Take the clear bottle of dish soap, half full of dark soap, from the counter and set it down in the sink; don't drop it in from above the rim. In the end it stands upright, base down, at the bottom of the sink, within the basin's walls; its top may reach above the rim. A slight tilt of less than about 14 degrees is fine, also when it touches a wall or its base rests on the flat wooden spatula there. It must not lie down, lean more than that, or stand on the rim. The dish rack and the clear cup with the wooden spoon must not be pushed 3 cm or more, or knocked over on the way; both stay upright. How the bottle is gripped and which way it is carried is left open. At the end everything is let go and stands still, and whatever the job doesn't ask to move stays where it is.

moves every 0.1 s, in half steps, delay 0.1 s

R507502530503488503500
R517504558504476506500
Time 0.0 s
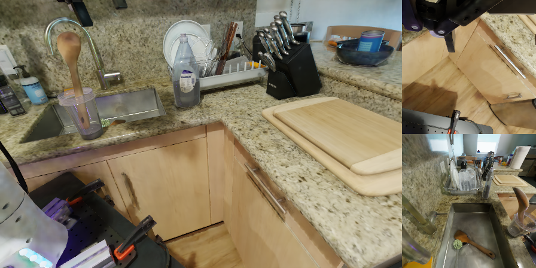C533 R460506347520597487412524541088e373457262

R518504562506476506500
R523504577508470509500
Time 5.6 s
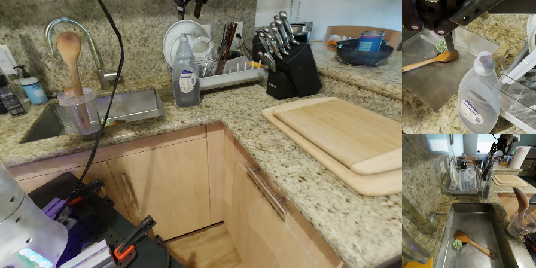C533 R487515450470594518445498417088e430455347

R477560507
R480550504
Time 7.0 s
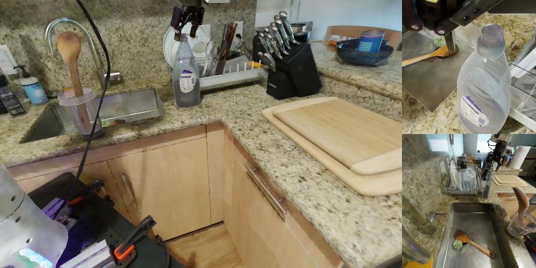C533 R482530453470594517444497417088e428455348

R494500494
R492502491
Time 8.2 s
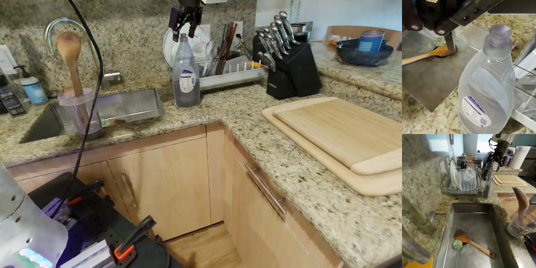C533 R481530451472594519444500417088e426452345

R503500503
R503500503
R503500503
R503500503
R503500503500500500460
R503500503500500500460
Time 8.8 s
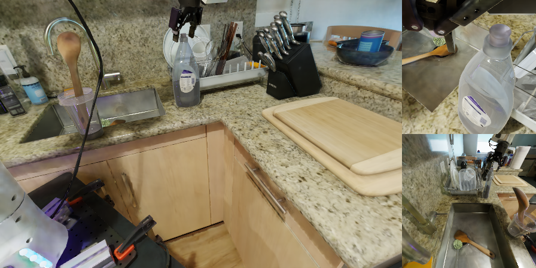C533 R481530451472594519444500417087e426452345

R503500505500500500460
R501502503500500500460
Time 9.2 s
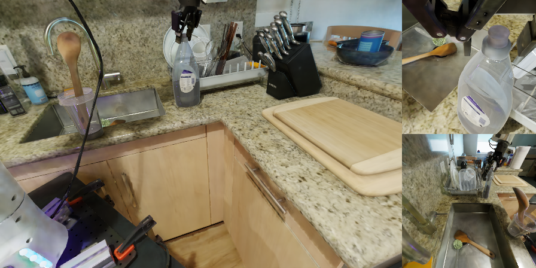C533 R482529452472594519444500417051e426452345

R501502503499500502460
R499502502499500502464
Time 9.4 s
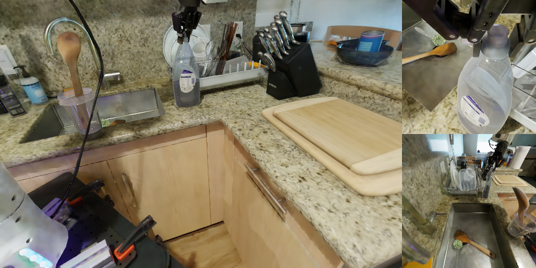C533 R482530452472594519444500417034e426453345

R498500499499500502468
R498500499499500502468
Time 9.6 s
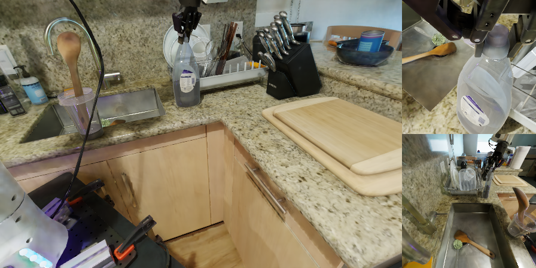C533 R482530452472594519444500417032e426453346

R498500499499500502468
hold
hold
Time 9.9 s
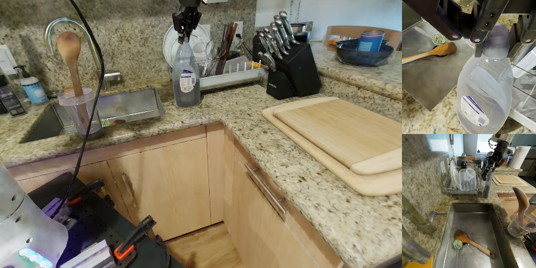C533 R482530452472594519444500417031e426453346

hold
hold
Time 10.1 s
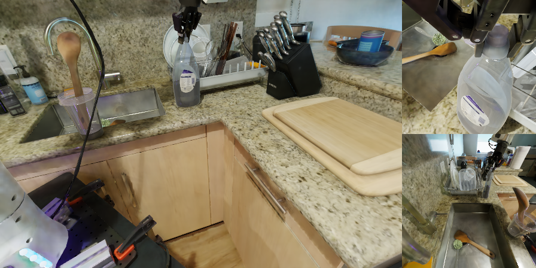C533 R482530452472594519444500417031e426453346

R497482497
R495462496
R488440492
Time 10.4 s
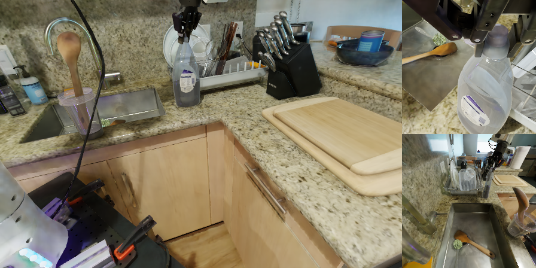C533 R482529452472594518444500417031e426453346

R483418488
R485428489
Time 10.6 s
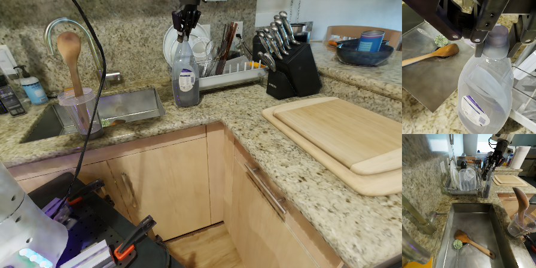C533 R481526452471594518445499416031e426453346

R487442487
R491458489
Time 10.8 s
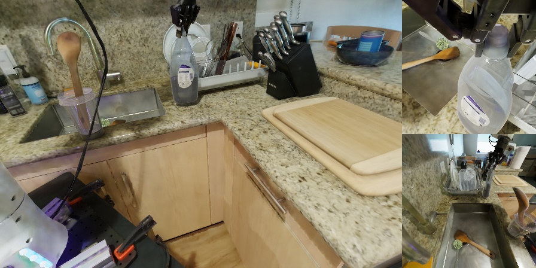C533 R481524452470594518445499416031e426453345

R492468491
R494470492
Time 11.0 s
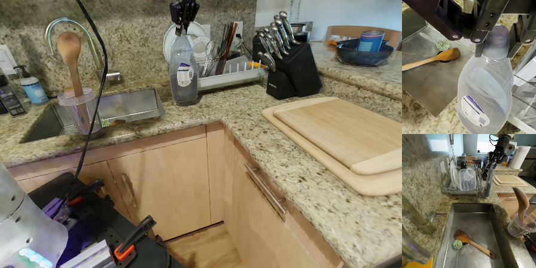C533 R480523451470594518445499416031e426452345

R494470492
R494472492
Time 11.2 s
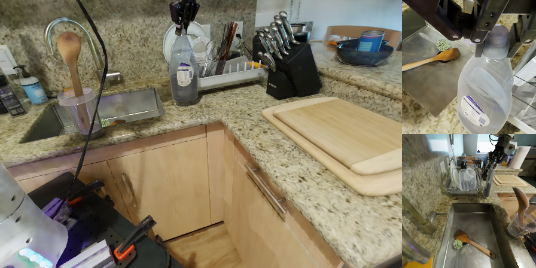C533 R480522451471594518445499417031e426452345

R492478493
R493490496
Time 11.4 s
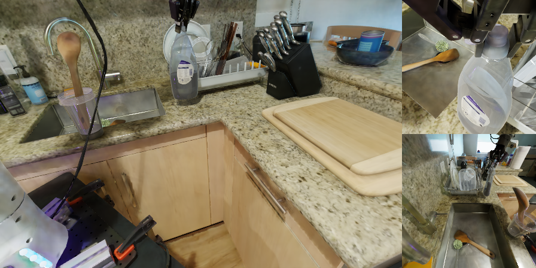C533 R480520451471594519444500417031e426451344

R493502496
R496510499
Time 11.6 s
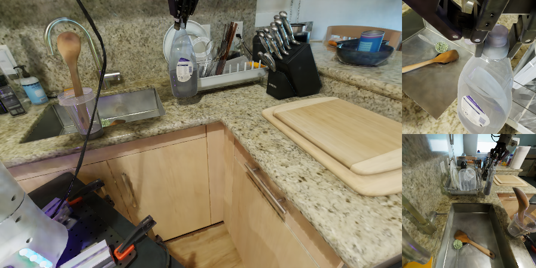C533 R480518451472594519444500417031e425451343

R499512497
R501510498
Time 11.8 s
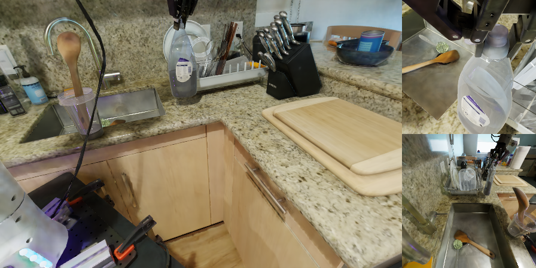C533 R479518450471594519444500417031e425451343

R503506499
R504502501
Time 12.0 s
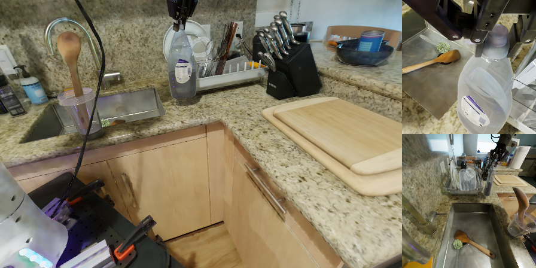C533 R479519450471594518444499417031e425451343

R505498504
R505498504
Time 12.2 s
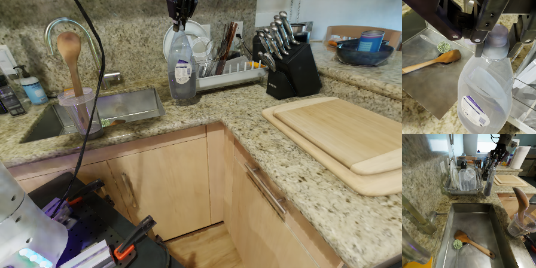C533 R479519450471594518444499417031e425451343

R505498504
R503498503
hold
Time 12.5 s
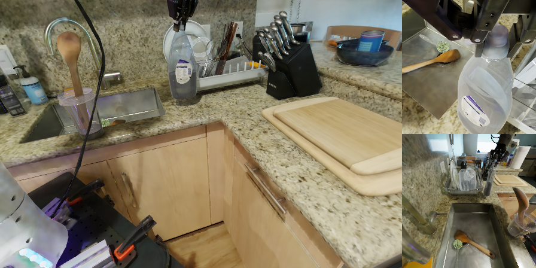C533 R479519450471594519444499417031e425451343

hold
hold
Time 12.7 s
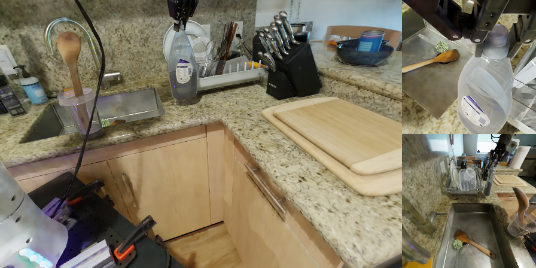C533 R480519450471594519444500417031e425451343

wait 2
R473498493500496500490
R447498487500492500490
R419496484500488500490
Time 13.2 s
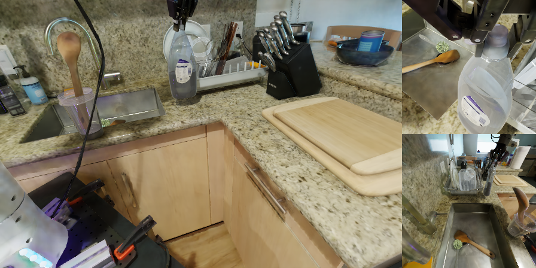C533 R478519450471594519444500417031e425450342

R403496481500484500490
R405496482500486500490
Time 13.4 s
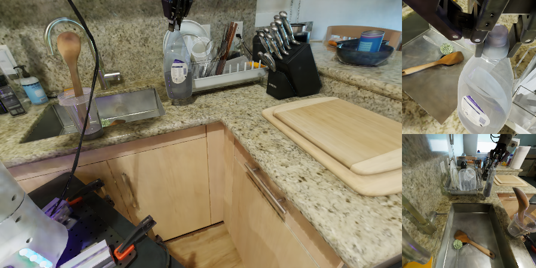C533 R473519450470594518447499415031e423449340

R405498488501486498490
R407502495501486498490
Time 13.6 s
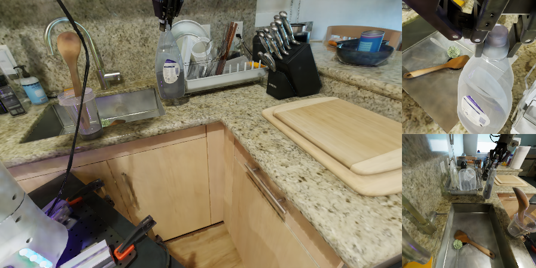C533 R464518449470594516452499412031e420447337

R405504501501486498490
R428504502500490500490
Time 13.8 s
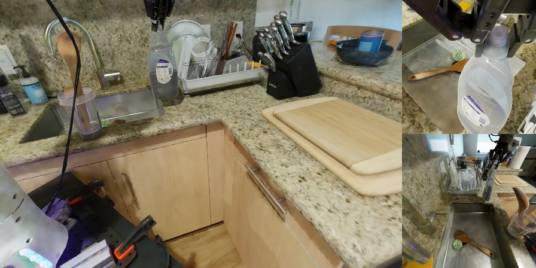C533 R456518450469594515456500410031e418445335

R431506511500492500490
R432506520498492499490
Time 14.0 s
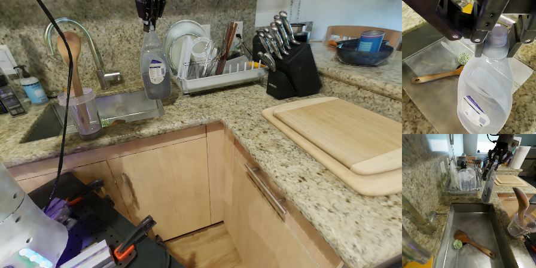C533 R451518450468594515458500409031e417445334

R424506528498492499490
R437506526498494499490
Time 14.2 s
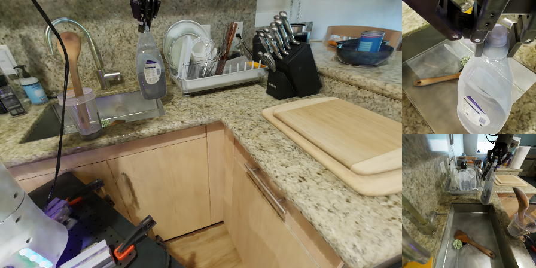C533 R446518452468594514461500408031e416445334

R437512532499494497490
R440518537499492497490
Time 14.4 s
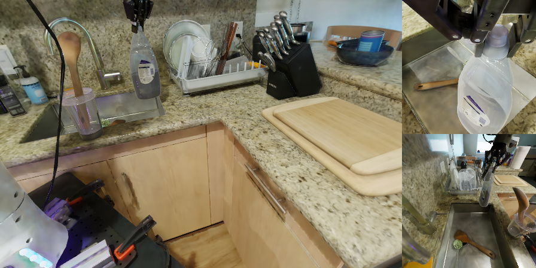C533 R439518454467594513465500406031e415445335

R435522546498490499490
R448522542498494499490
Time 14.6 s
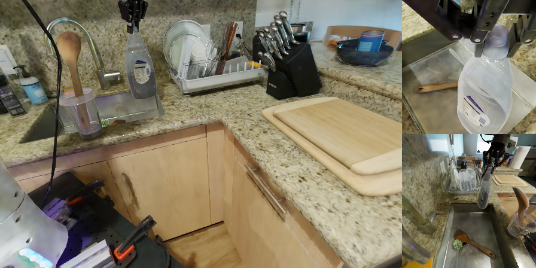C533 R435519455467594512467501406031e414445335

R454540544498496499490
R459552548498496499490
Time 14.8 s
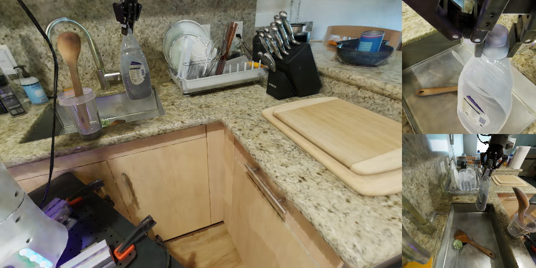C533 R429520457467594511470501405031e413445336

R454566550496496499490
R465558543
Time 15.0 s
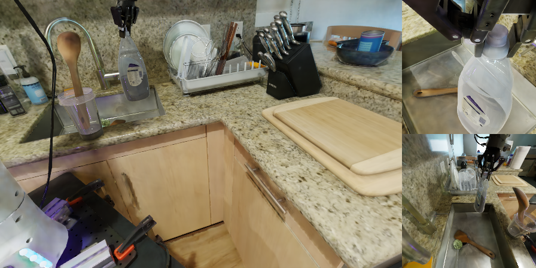C533 R426523460467594511472501404031e413446338

R475570538
R486580531
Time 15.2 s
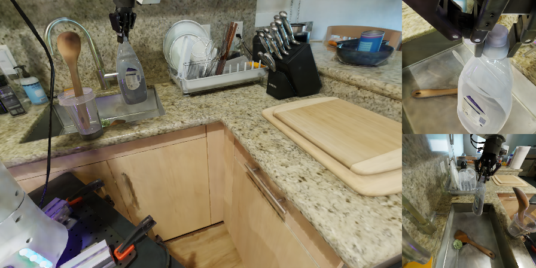C533 R422528462467594510474501404031e412447341

R491592527
R494578519
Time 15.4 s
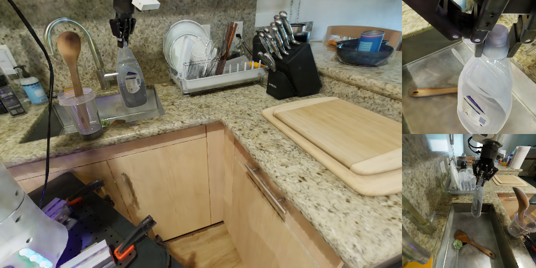C533 R421533464468594509474500404031e412448343

R495584515
R498588512
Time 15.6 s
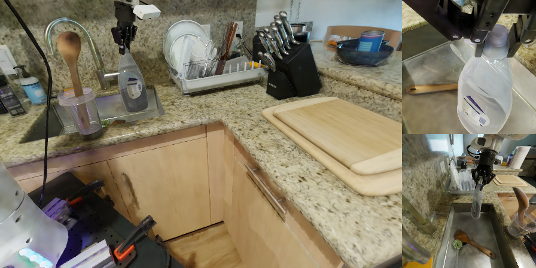C533 R420539464468594509473500404031e412449345

R501596511
R501576511
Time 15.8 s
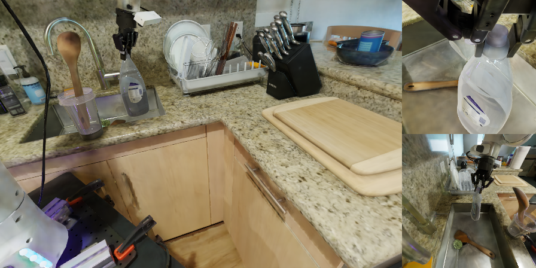C533 R420545465469595509472500404031e412450346

R501580511
R501584511
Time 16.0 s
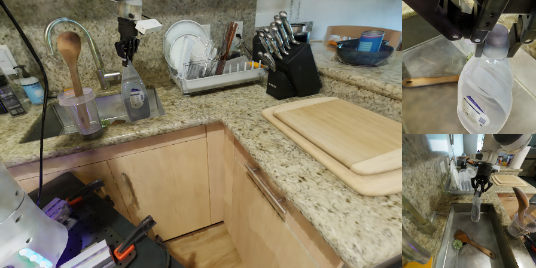C533 R420551464469595508472499404031e412451348

R501574511
R501576511
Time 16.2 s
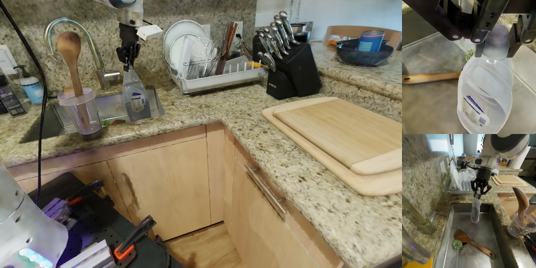C533 R420556465469595508472500404031e412452349

R501576511
R501564511
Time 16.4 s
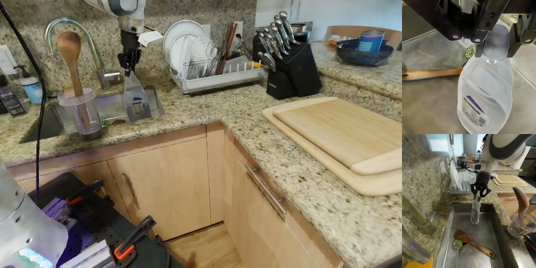C533 R420561465469595508472499404031e413453351

R503556509
R503536509
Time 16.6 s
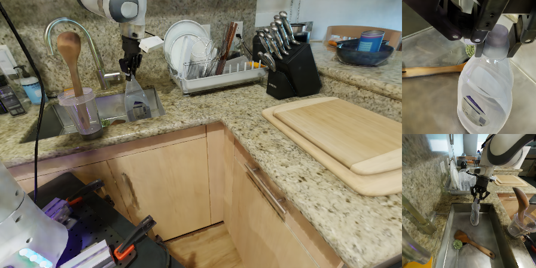C533 R420565465469595508472499404031e413454352

R505522510503500505490
R505510510503500505540
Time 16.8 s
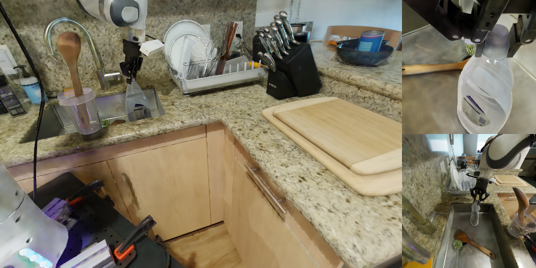C533 R420568465469595508472499404031e413455353

R503508509503500505540
R502506507503500505540
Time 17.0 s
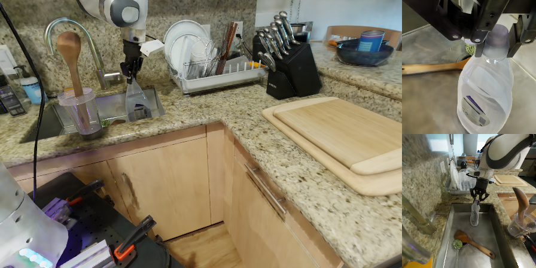C533 R420568465469595509472500404035e413455353

R503506505501500504540
R510488503501500504539
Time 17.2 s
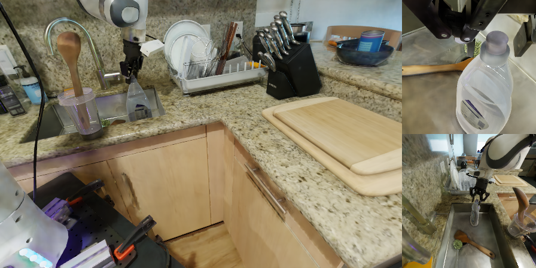C533 R420568465469595509472500404054e413455353

R515470501499500504530
R522436497499500504521
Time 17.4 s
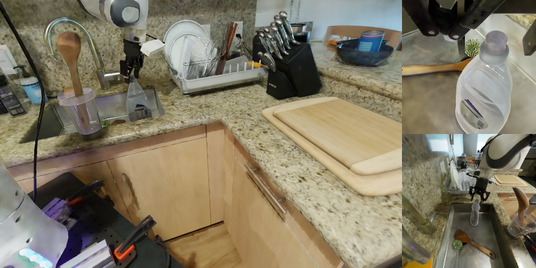C533 R420567466469594510472501404072e413455353

R528410490499498504512
R530400485
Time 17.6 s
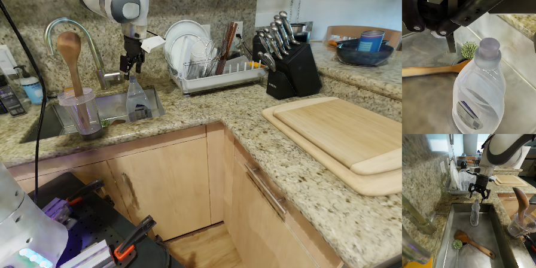C533 R421563467468594511472502404087e413454352

R532400479495498503500
R525436481493498502500
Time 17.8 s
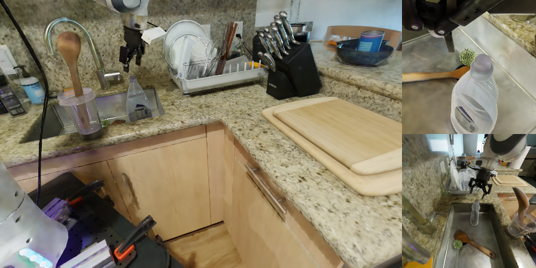C533 R423554467467594513472503404088e414452349

R518472483492498499500
R511500487490500499500
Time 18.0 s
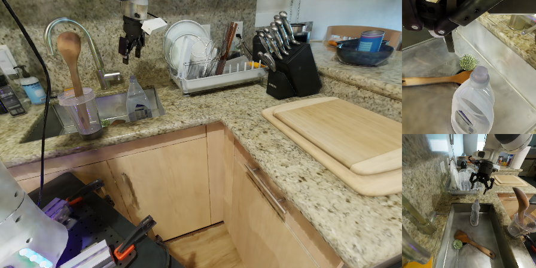C533 R425547466467593514472504404088e414451346

R508514488490500499500
R508516490490500499500
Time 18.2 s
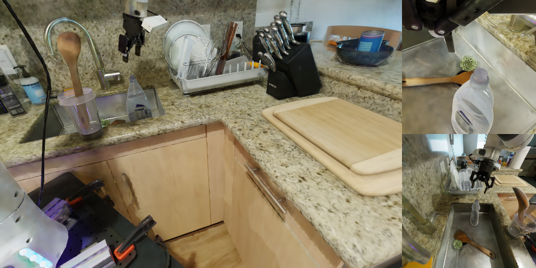C533 R425546465467593513472504404088e414450346

R508516490490500499500
R508514494492500499500
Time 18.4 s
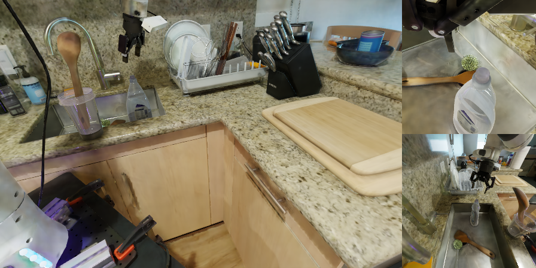C533 R425547464467594512473503404088e414450346

R506510500494502500500
R504506506
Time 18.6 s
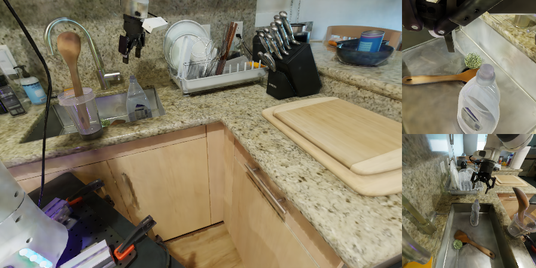C533 R426548463467594510473501404088e414450346

R499502508
R498500506
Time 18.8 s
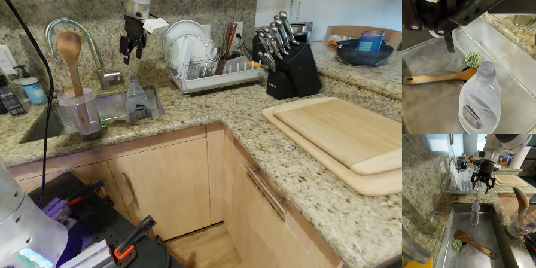C533 R426548464467594509472500404088e414451347

R497498503
hold
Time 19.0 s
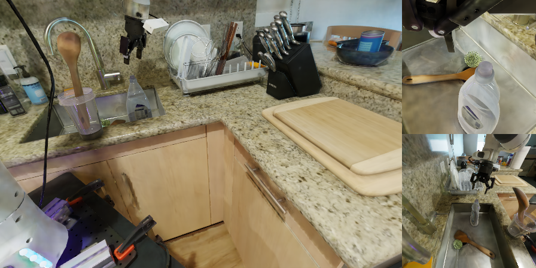C533 R426549464467594509472499404088e414451348

hold
hold
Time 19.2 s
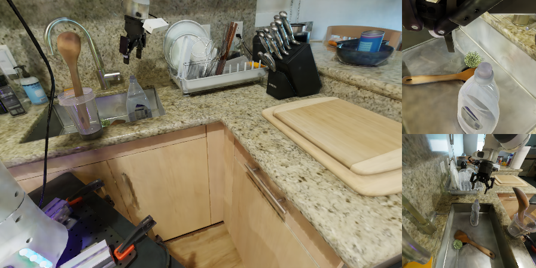C533 R426548464467594509472500404088e414451348

hold
hold
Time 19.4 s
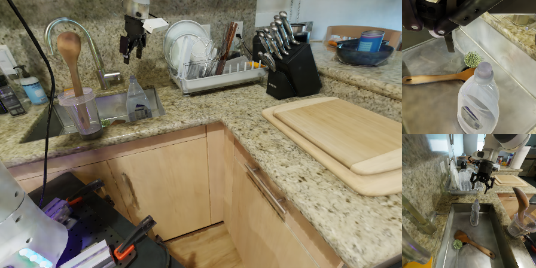C533 R426548464467594509472500404088e414451348

hold
hold
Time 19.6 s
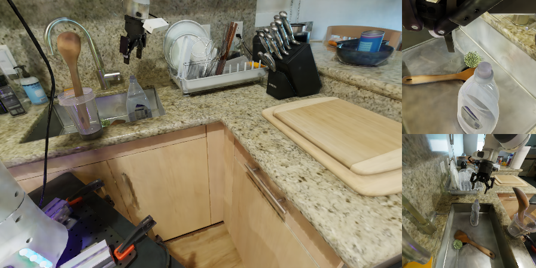C533 R426548464467594509472500404088e414451348

hold
hold
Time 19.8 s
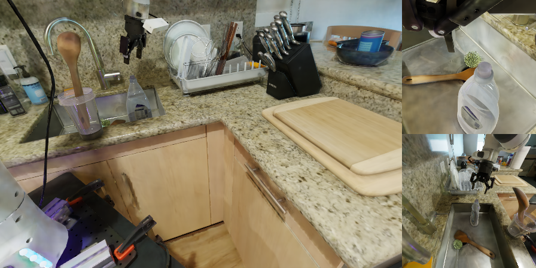C533 R426548464467594509472500404088e414451348

hold
hold
